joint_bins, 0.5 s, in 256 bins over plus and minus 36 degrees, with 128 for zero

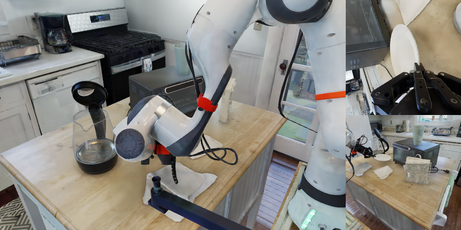R joints 3 24 29 -126 -79 112 53, 544 123 76, 46 -67 -59, -34 48 -81, 4. Camera 35 673 611, 51 -71 -48, -81 -59 0

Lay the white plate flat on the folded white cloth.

127 127 130 127 129 127 128 0
